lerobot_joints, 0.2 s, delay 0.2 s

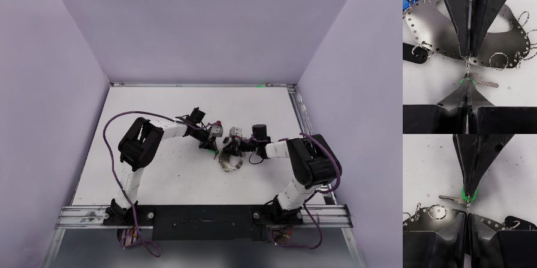R joints 11 99 34 20 -60 -41, 291 -107 41, 17 92 -36, 98 -18 0, 2. L joints -36 125 81 -16 56 46, 302 -64 33, -26 -83 -49, -97 21 15, 2. Camera -110 11 854, 52 -1 -86, -1 -100 0
{"right_j1.pos": 11.4, "right_j2.pos": 99.2, "right_j3.pos": 33.9, "right_j4.pos": 19.8, "right_j5.pos": -59.9, "right_j6.pos": -41.2, "right_grip.pos": 2, "left_j1.pos": -35.5, "left_j2.pos": 125.3, "left_j3.pos": 80.7, "left_j4.pos": -15.6, "left_j5.pos": 56.1, "left_j6.pos": 45.7, "left_grip.pos": 2}

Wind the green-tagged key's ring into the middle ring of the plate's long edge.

{"right_j1.pos": 11.2, "right_j2.pos": 99.4, "right_j3.pos": 34.2, "right_j4.pos": 19.5, "right_j5.pos": -60.1, "right_j6.pos": -41.2, "right_grip.pos": 0, "left_j1.pos": -35.6, "left_j2.pos": 125.2, "left_j3.pos": 80.7, "left_j4.pos": -15.8, "left_j5.pos": 55.6, "left_j6.pos": 45.0, "left_grip.pos": 0}
